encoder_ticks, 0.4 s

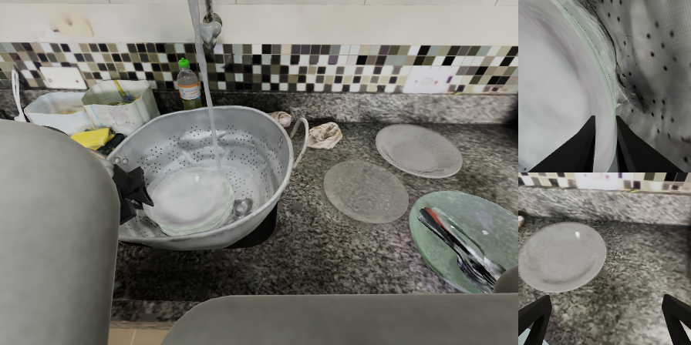R joints 36 58 80 -121 59 56 -38, 421 -520 216, 88 8 -47, 9 -100 0, 89. L joints -29 55 -23 -70 -68 -73 -26, 470 346 -27, 7 -35 -94, -37 86 -35, 16. Torso joints 707. Base. Camera 63 57 509, 70 0 -72, -1 -100 0
2462,2703,2957,670,2719,2681,1617,89,1723,2671,1786,1250,1275,1220,1753,16,707,0,0,2048

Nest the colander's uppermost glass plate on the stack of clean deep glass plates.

2462,2703,2957,670,2719,2681,1617,89,1764,2748,1807,1180,1306,1234,1878,0,707,0,0,2049
